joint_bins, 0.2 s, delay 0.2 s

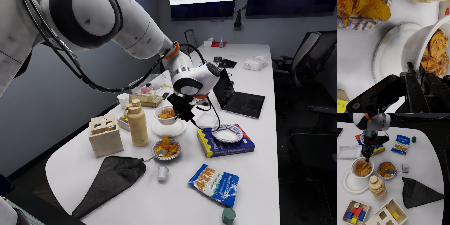R joints -11 49 -9 -87 53 123 -35, 692 -107 150, 17 54 -82, 26 78 57, 9. Camera 22 -399 620, 77 38 -52, 41 -91 -6

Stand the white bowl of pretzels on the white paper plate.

131 141 131 139 133 138 135 26
